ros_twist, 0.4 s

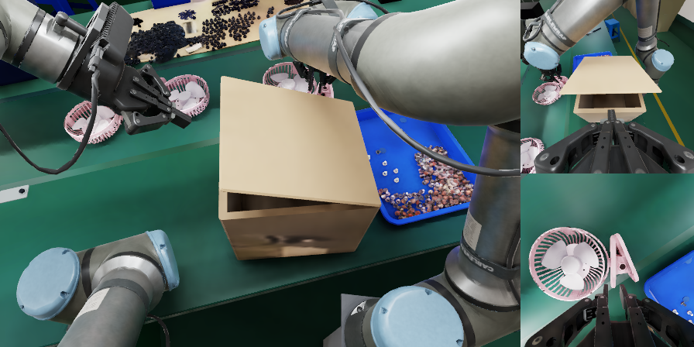R 614 -141 105, 1 0 -100, -26 -97 0, 24. L 245 82 371, 11 -64 -76, -98 -18 0, 0. Camera -80 -115 761, 51 12 -85, 13 -99 -7

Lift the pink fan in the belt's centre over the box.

right_twist: {linear: {x: 0.002, y: -0.001, z: -0.053}, angular: {x: 0.00, y: 0.00, z: 0.01}}
right_gripper: {position: 0.023}
left_twist: {linear: {x: 0.000, y: 0.000, z: 0.000}, angular: {x: 0.00, y: 0.00, z: 0.00}}
left_gripper: {position: 0.000}
